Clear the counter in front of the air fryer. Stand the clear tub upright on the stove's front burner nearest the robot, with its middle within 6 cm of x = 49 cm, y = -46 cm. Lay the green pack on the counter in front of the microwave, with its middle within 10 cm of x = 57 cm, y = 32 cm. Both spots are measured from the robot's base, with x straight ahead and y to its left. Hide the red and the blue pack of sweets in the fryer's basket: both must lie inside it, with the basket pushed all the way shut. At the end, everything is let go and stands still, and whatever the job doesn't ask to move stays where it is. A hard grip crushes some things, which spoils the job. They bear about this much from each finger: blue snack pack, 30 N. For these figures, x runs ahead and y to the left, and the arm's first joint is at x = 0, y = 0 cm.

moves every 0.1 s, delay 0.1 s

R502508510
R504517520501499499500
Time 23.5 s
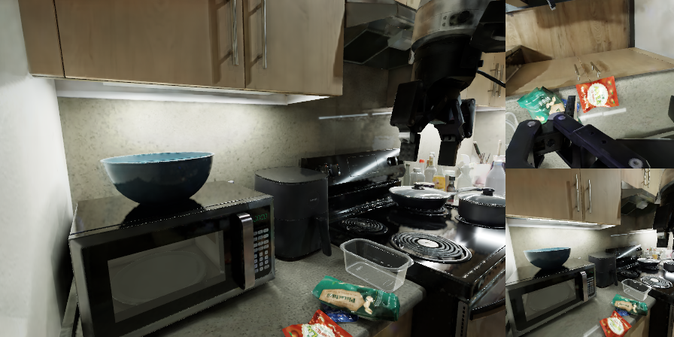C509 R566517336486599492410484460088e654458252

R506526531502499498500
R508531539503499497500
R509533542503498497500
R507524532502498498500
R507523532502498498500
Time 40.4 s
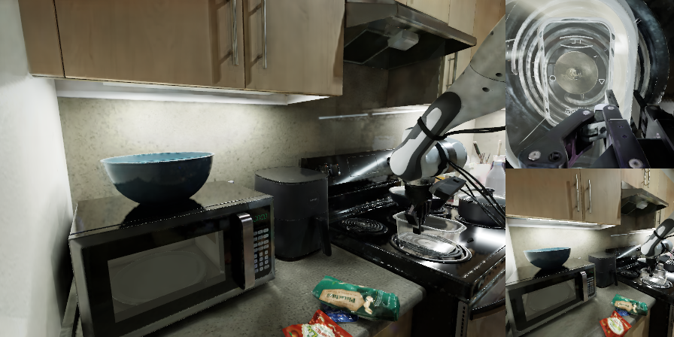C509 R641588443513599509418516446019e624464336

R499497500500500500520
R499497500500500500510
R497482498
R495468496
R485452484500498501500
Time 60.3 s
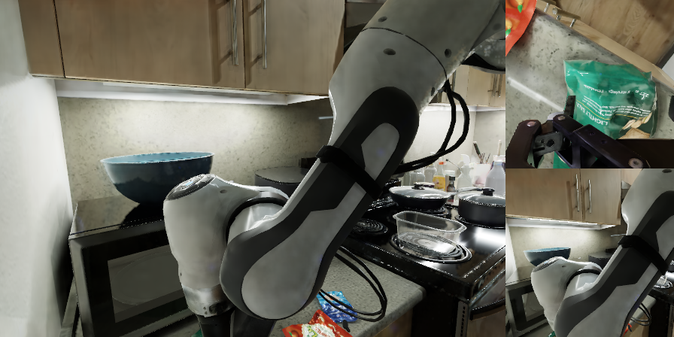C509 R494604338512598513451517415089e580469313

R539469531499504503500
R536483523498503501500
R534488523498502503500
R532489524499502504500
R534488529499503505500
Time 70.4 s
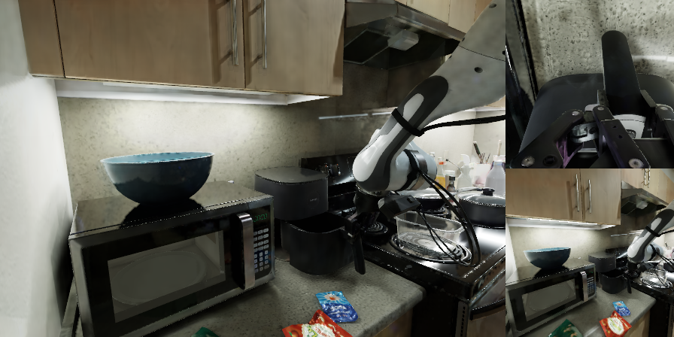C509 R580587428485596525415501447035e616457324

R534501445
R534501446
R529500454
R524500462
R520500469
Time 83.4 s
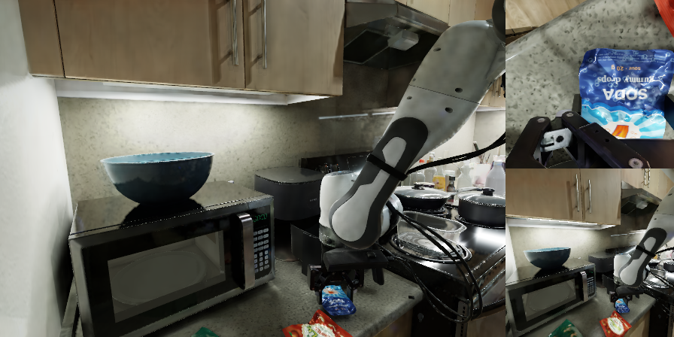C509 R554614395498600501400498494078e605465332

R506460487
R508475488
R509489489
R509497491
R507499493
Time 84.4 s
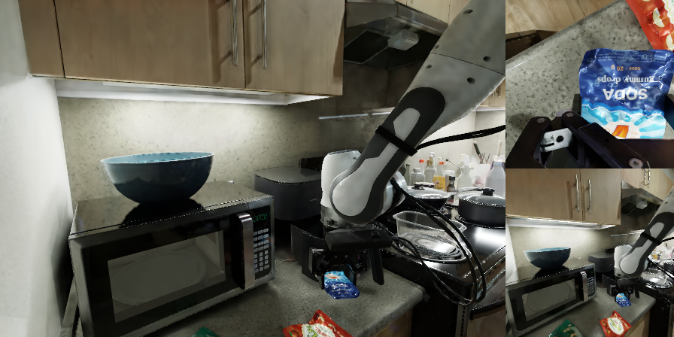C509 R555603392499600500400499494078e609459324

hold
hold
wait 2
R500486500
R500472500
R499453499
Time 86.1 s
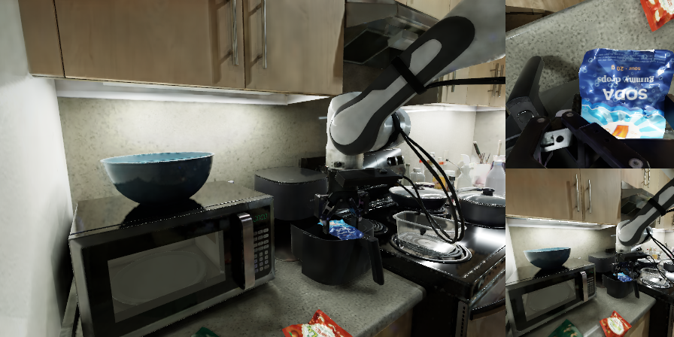C509 R560570404498600504402499480078e616451310

R507508555502488501500
R506507552502489500500
R506507555502488500500
R507507557502487500500
R507506554502488500500
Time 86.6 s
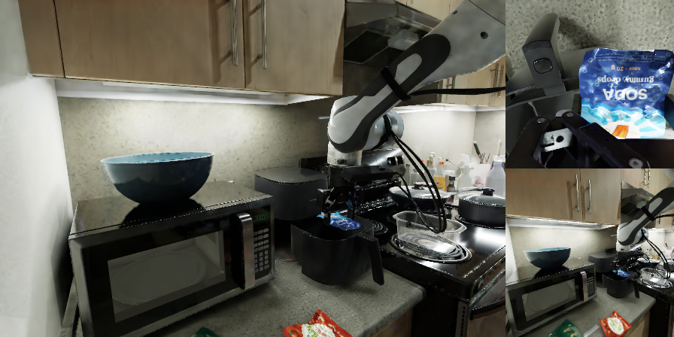C509 R564570419495600505406497466078e616454319

R509509555503488499500
R509511556503487499500
R509512553503487499500
R508523549502489499500
R507534545502491498500
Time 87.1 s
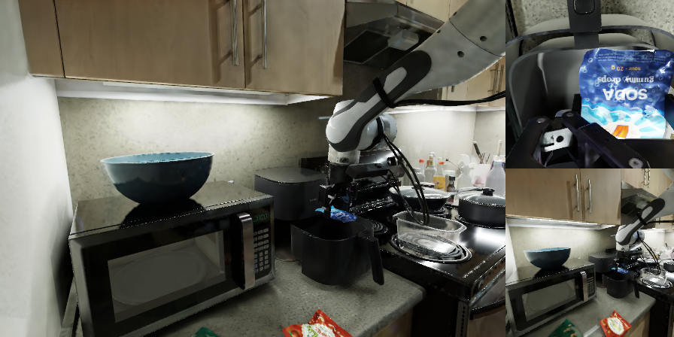C509 R567571434492599507413497452078e616460328

R504546535501494498500
R501554528502497498500
R498557522502498499500
R498558519503499499500
R498542517503499498500
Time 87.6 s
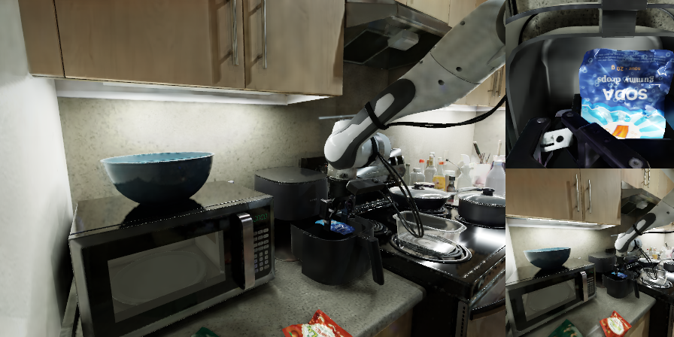C509 R569585440492600505415496447078e615467338

R499538516503499498500
R499534516504499498500
R498533515504499498500
R499527514504499498500
R498526514504499498500
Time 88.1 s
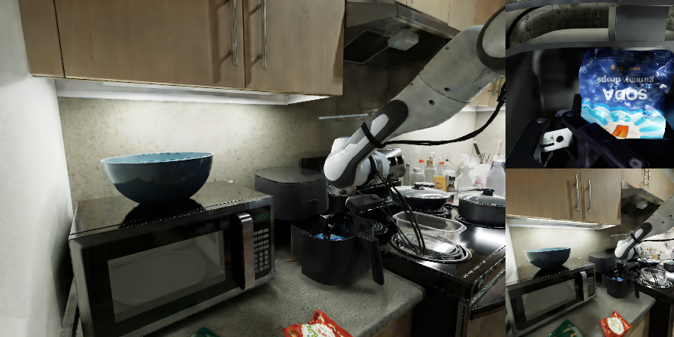C509 R569596441492600505415496447078e614472343

R499524514504499498500
R499523514504499498500
R499522513503499498500
R499520513503499498500
R499519513504499498500
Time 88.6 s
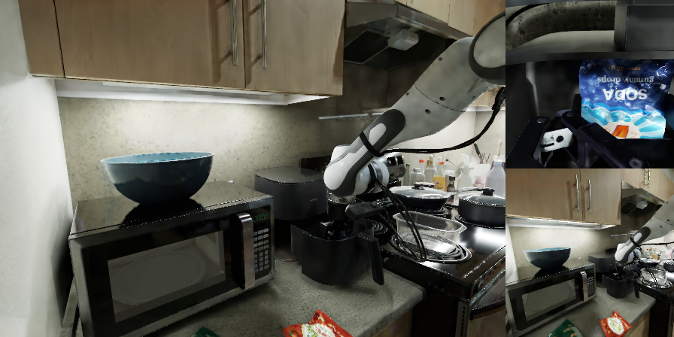C509 R569603441491599505415495447078e614475346

R499519513504499497500
R499520513504499497500
R499517513504499497500
R499514513504500498500
R499511513503500498500
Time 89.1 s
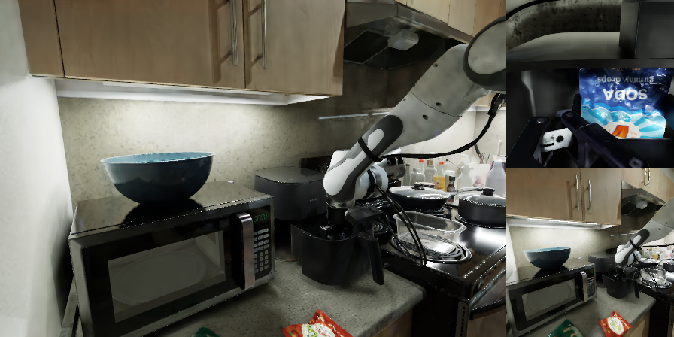C509 R569606441492599505416496446078e613476347

R500510512503500498500
R500509512503500498500
R500510511503500498500
R499509510503500498500
R498507507
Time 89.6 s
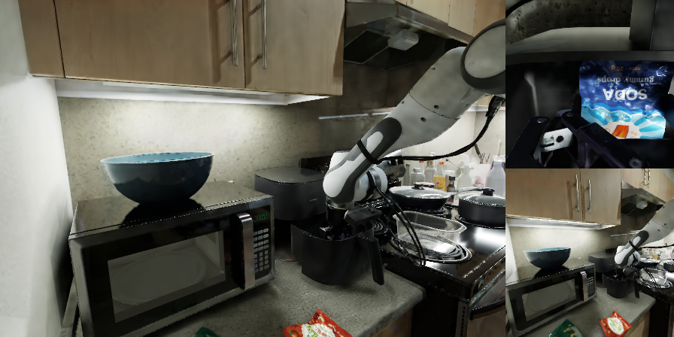C509 R569607443492599506416497446078e612477348

R498504504
hold
R501498500
R502497500
R502498499
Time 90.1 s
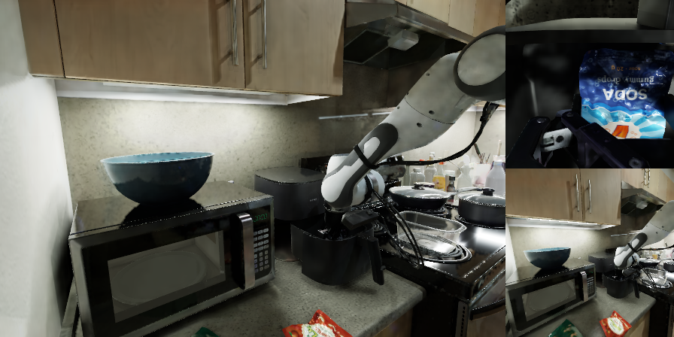C509 R568609445493599508416499446078e611479349

R501498498
R501499497
R501499497
R501499497
R501499497
R501499497
R501499497500500500510
R501499497500500500511
R501498498500500500508
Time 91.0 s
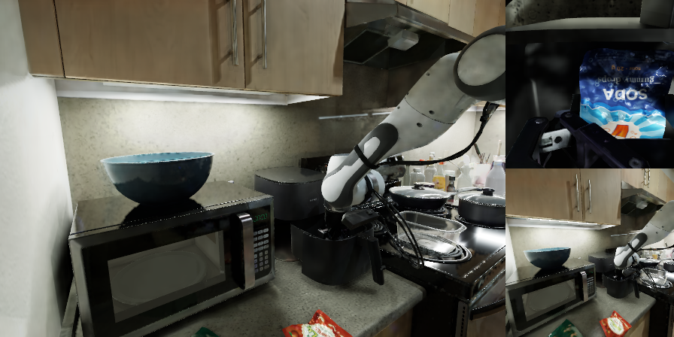C509 R568609445494599509416499446084e611479349

R500498498
hold
hold
hold
hold
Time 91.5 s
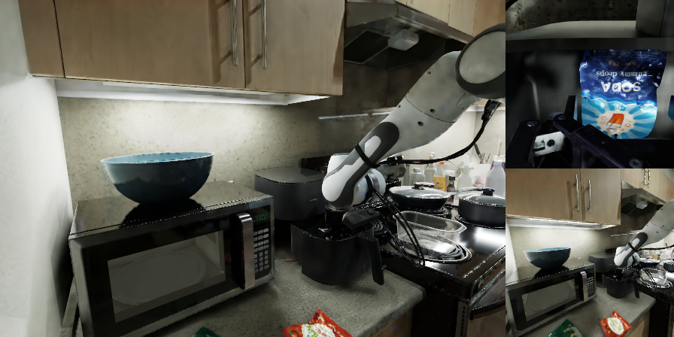C509 R569608444494599509416499446088e611479348

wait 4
R500486500
R501473499
R501451498
R503435494
R504424491
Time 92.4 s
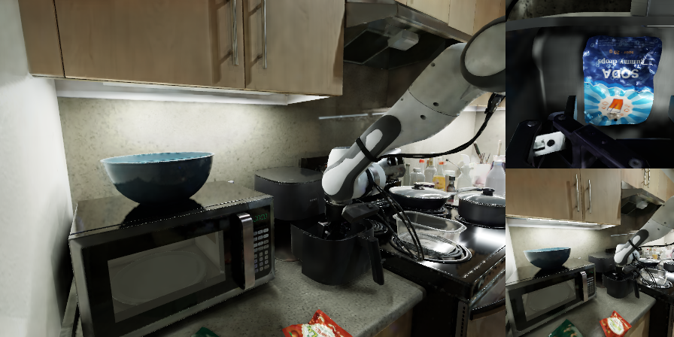C509 R568601446494599511416500446088e612475346

R504421488497500500500
R500429478497503500500
R495440469497506500500
R487463458498512500500
R482482451499517498500
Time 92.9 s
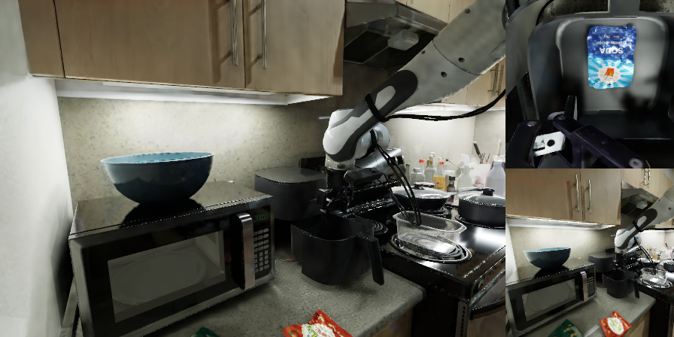C509 R569574443496599512414503449088e614464334

R484495454499515498500
R485501454500516496500
R488502457502517496500
R490501462503516496500
R488499461503517497500
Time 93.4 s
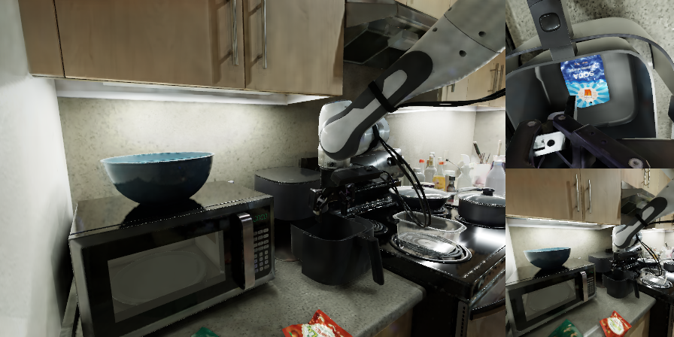C509 R561571427502599513405506468088e613458324

R487498460503518497500
R488498464503516497500
R487499462503516496500
R486500461503518496500
R488500464502516496500
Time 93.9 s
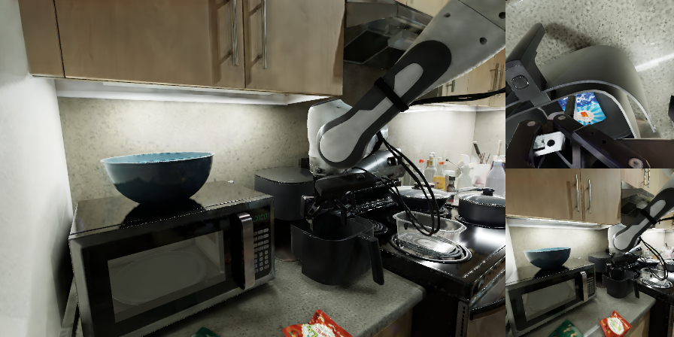C509 R555572412509598516401511490088e611454316

R486502464502517495500
R484504463501519494500
R486504470501517494500
R482508470500518493500
R479512470499519493500
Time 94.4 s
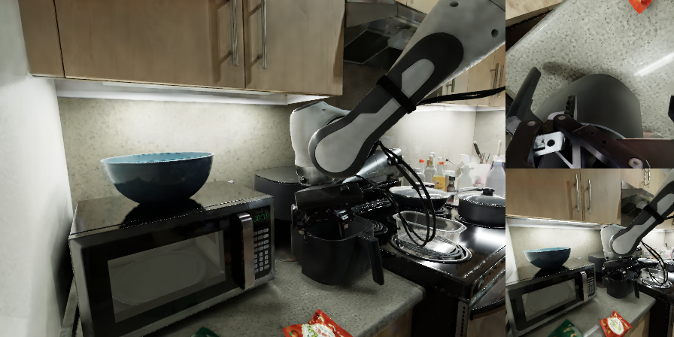C509 R549574400517597516402515510088e609453312

R481512478498515494500
R476516481498516493500
R472520482497518492500
R474518487497516493500
R469521485497517493500
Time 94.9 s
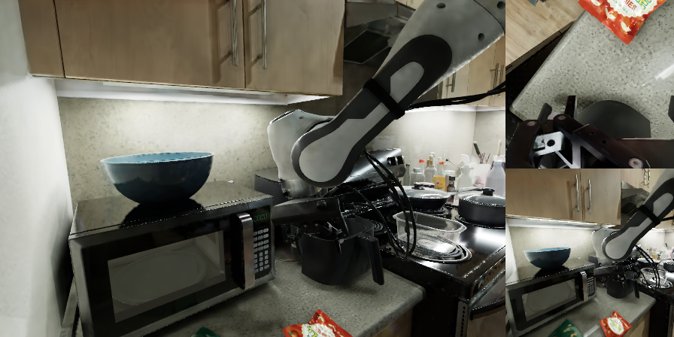C509 R542579388527596511408522533088e603456313

R467523482497519492500
R470520485497516493500
R467522481496517493500
R465523478495519493500
R469520480495517495500
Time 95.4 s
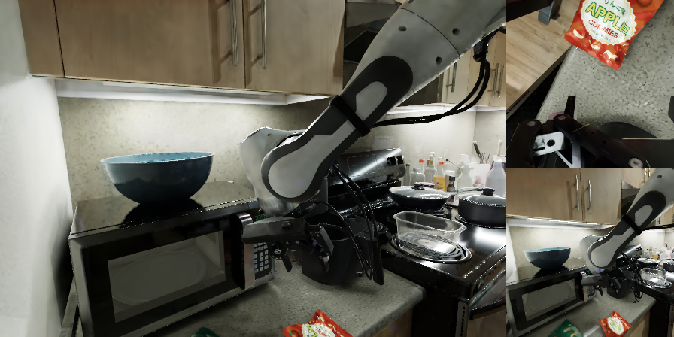C509 R535585382535593507418528550088e595461318

R467521479495517495500
R468521479495517495500
R469520479495517494500
R475515484495512496500
R477513486495511496500
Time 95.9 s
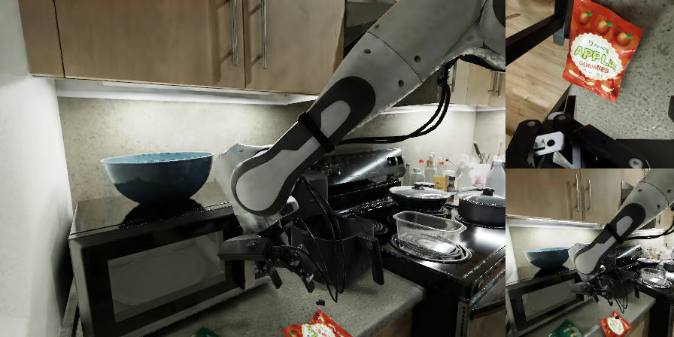C509 R526592375541591498432533565088e586469322

R480511487495510497500
R481510487495510497500
R482509487495508497500
R484509488495507497500
R485508488495507497500
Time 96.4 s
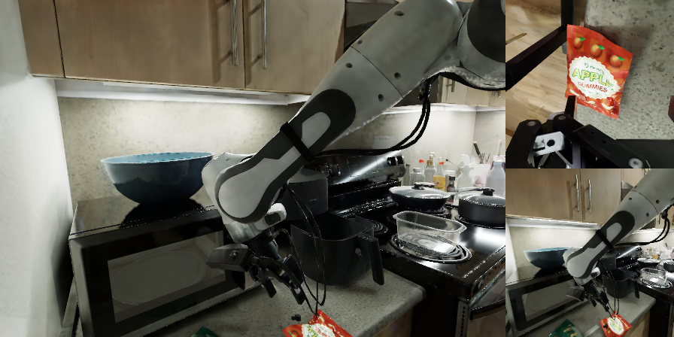C509 R521596371544590492441535573088e581475324

R485508489495506498500
R486507489495506498500
R487507490495506498500
R489505491495504498500
R490504493496503499500
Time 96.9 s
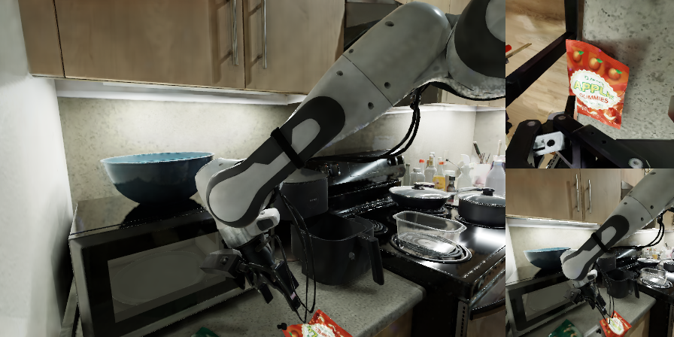C509 R518598369545589489446537576088e578477325

R492503493496502499500
R493502493496502499500
R493502494495502499500
R493502494495502499500
R494502496496501499500
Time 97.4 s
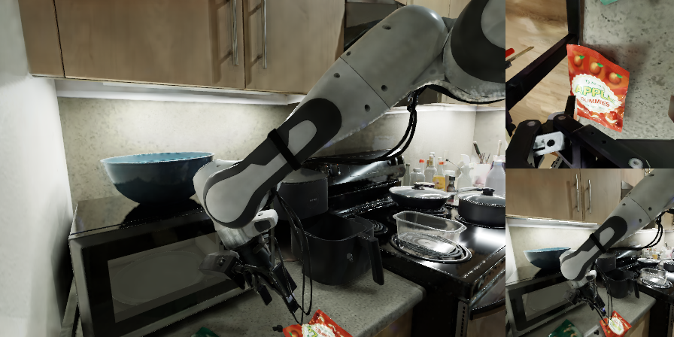C509 R518598368545588487448538576088e577479325

R495502498
R497501500
hold
hold
R502499501
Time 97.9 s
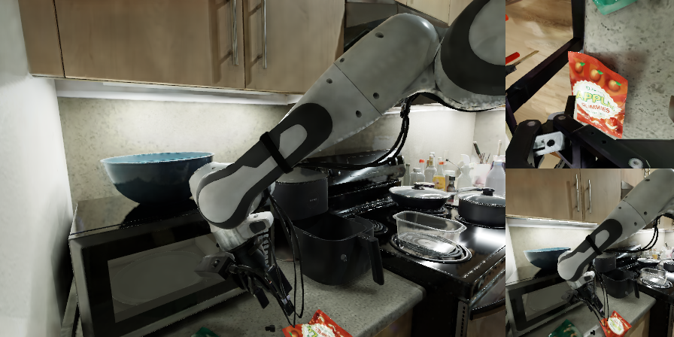C509 R516599368546587485449540576088e576481326

R502499500
R502499499
R501499499
R501499499
R501499499
R501499499
R506510498500500500471
R510519497500500500471
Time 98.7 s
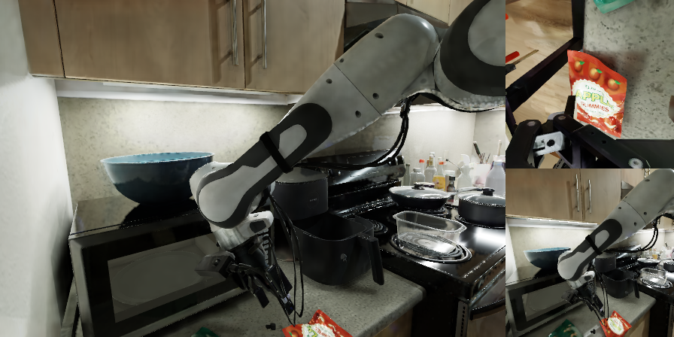C509 R516599368546587485448541575088e576481326

R510519498500500501474
R509523499501500501473
R508524500501500502483
R505519500501500502491
R505519500501500502494
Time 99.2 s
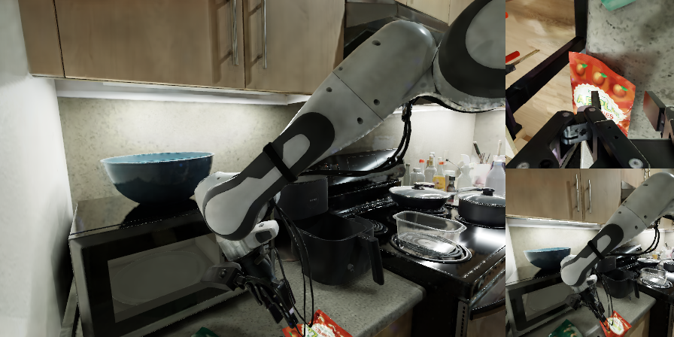C509 R520604366547587484449542575047e575482326

R505517501501500502494
R505516501502500502494
R503513502
R503513501502500502495
R503512501501500502495
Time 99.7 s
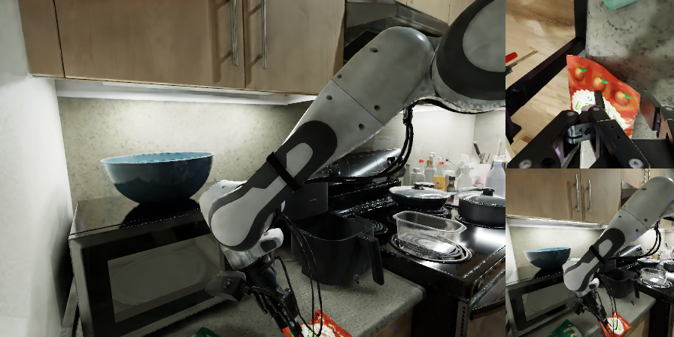C509 R522609366547587484449542575041e575482327

R503513501
R504514502
R503513502
R502511502
R500509503
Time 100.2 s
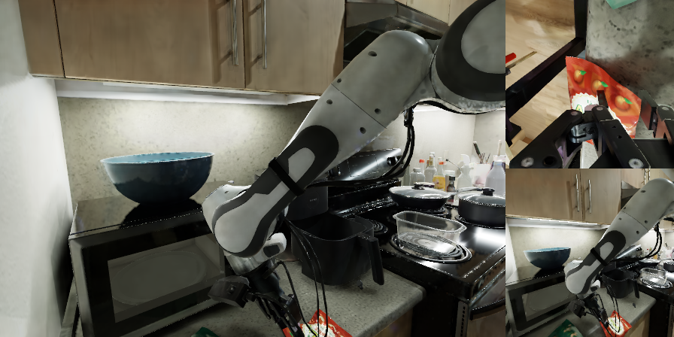C509 R523611365547587484449542575036e575482327

R499507503
R499506503
R499506503
R499506503
R500505503
R500503502
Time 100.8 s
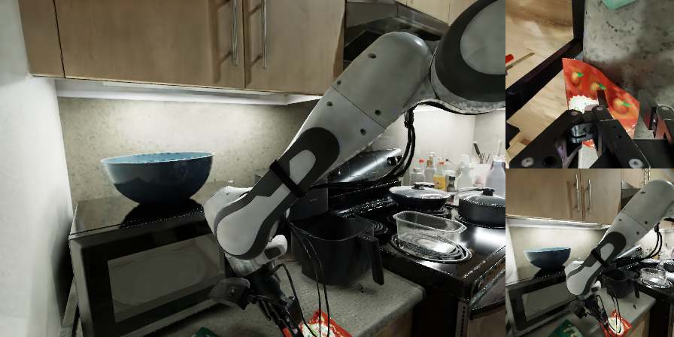C509 R523612365546587484448541575036e575482327

hold
hold
hold
hold
R500500500501499500464
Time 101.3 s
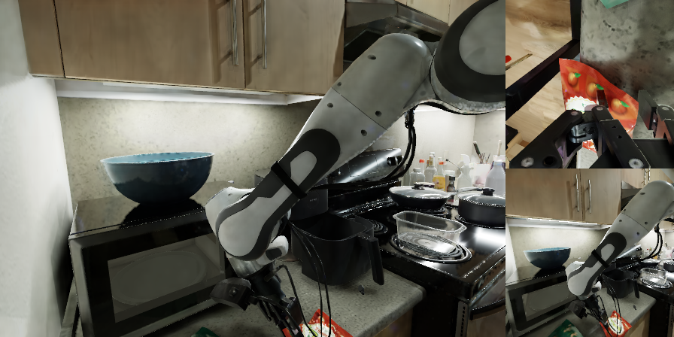C509 R523613366545588484448541575036e576482327

R500500500501500500464
R500500500501500500467
R501500500501500500473
R502501500500501499476
R502502500500501499478
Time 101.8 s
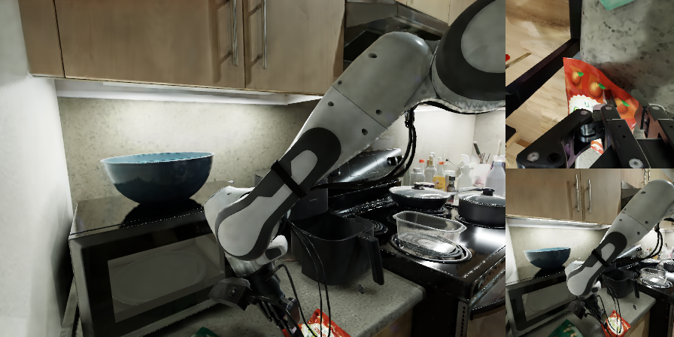C509 R523613366545588485447540575022e576482327

R502502500500501499479
R502502500500501499479
R502502500
R502502500
R502502500
R501502500
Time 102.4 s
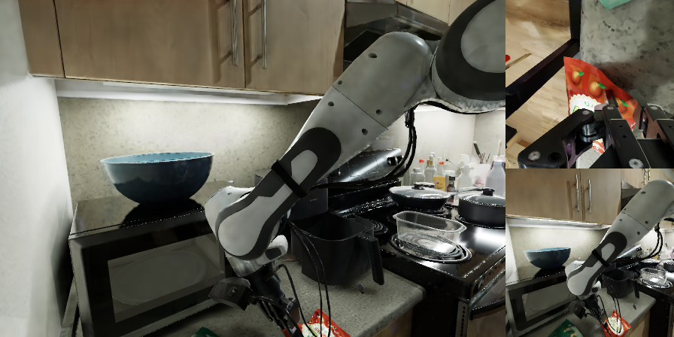C509 R523613366545588485448540575020e576482327

R501502499
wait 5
R500493499
R500484499
R500475499
R500467499
R498462499501499501483
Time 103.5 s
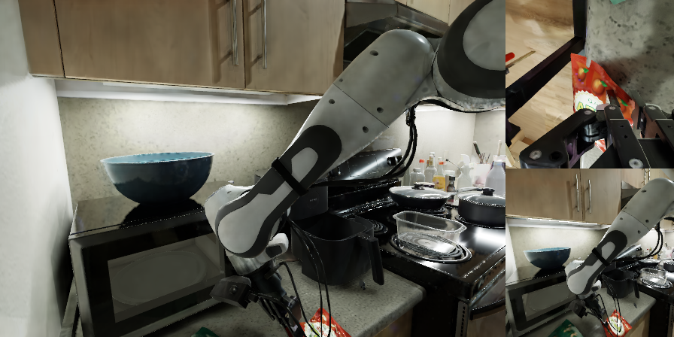C509 R524610366547587484449541575016e576481327

R497459498501499502486
R497454497501499503489
R497450497500499503492
R499436495500500503494
R502424492499500502495
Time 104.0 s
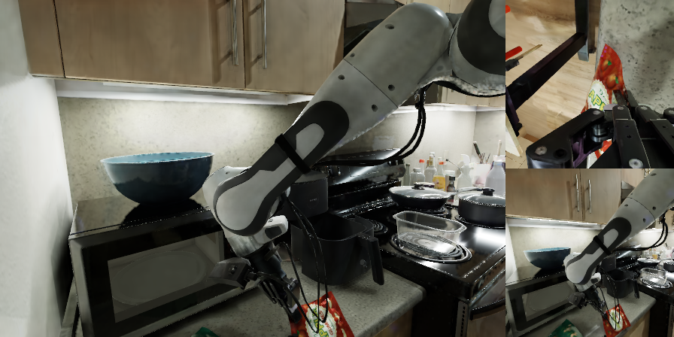C509 R524599366547587486449540576005e579476324

R502437490
R501454489498499502500
R500473488497499502497
R500485488496499502497
R500489489496499502497
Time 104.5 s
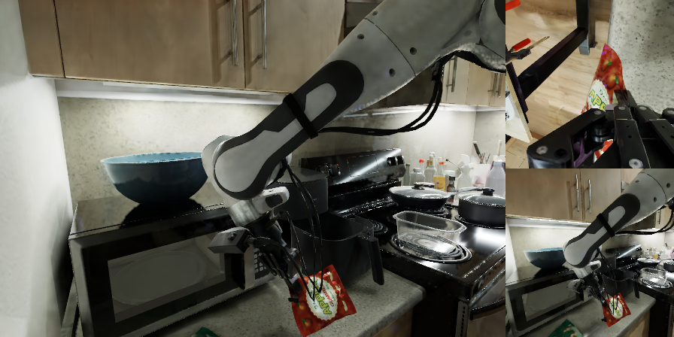C509 R525585367547587488449538577003e584469320

R499488490496499502497
R499487492497499502497
R499488495
R500492497
R500497498
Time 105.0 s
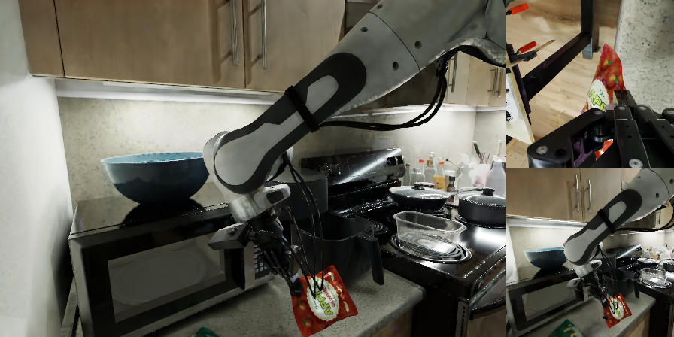C509 R524582364546588485448540575003e585468319

hold
R500503500
R499503501
R499502502
R498502502
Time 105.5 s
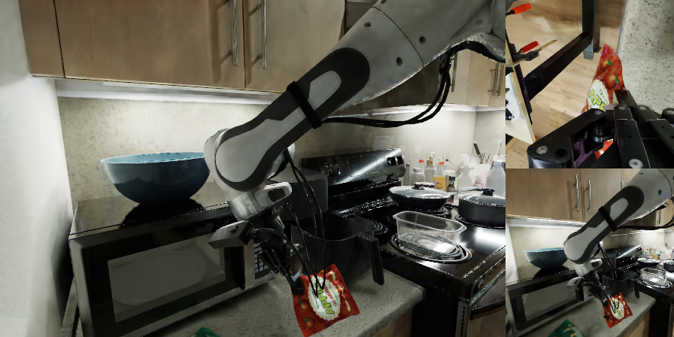C509 R525581363546588484448540575003e586467318

R498502502
R498502502
R498502502
R498502502
R501489509503499502498
R504476515504497504498
R509456524507494507498
R514439530510492509498
R520431536512491511498
R525430539513490511498
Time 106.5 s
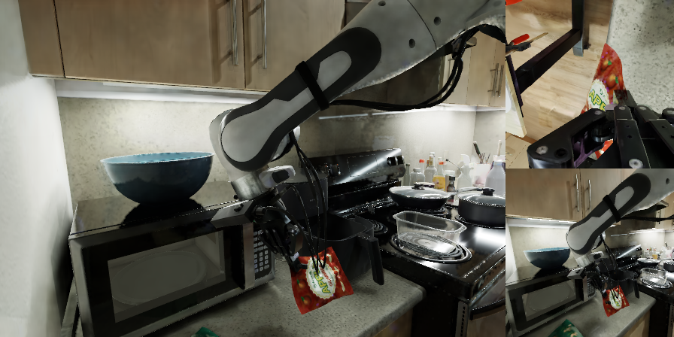C509 R525571370541591491443533575003e590463316

R529445540511491509498
R529461540509492507498
R527474540507494505498
R520487529505495503498
R519493531504496501498
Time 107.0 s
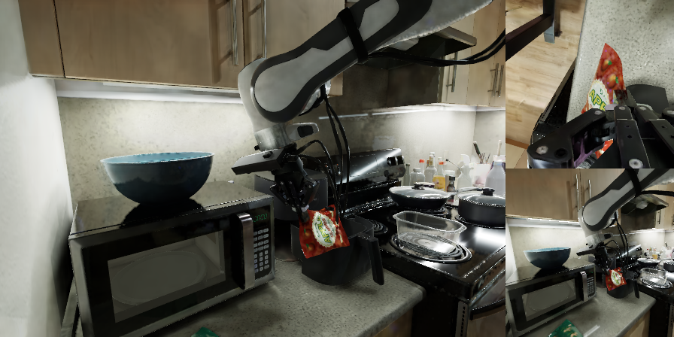C509 R533551385531595503434519573003e601455310

R519496535504496501498
R520496543504496501498
R516497536503496501498
R515497539503496500498
R514498542503496500498
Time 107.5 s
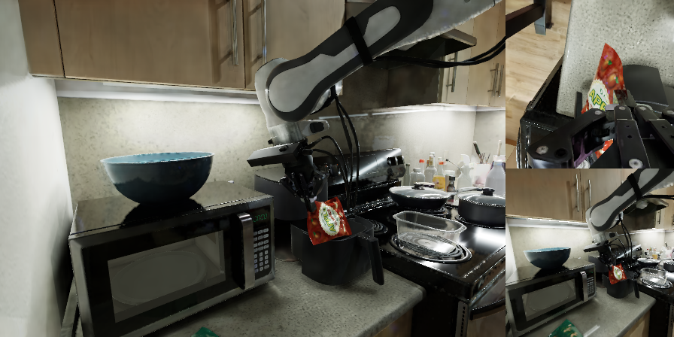C509 R540550396529596506432516572003e603455312

R514499548503496500498
R511500541503497500498
R511501543503497500498
R512501545503497500498
R514500550503497500498
